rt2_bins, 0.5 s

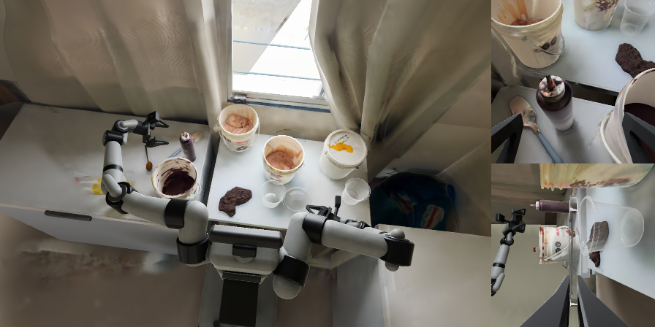R 266 -257 165, 49 85 -19, -2 -21 -98, 6. L 482 391 292, 19 -79 -58, -97 -23 0, 85. Camera -164 -1 1346, 46 3 -89, 11 -99 2

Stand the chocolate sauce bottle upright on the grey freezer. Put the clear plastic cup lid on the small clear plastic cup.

0 147 165 128 137 128 126 253 128 128 128 128 128 128 12
